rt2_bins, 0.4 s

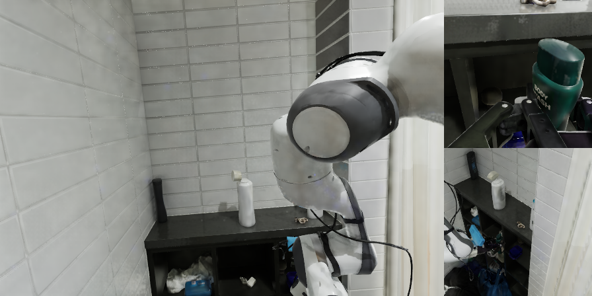R 588 -132 234, 74 -62 -27, -63 -77 3, 34. Camera 79 439 738, 89 -44 -13, -45 -89 -7

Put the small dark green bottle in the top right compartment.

0 120 112 95 128 129 128 255
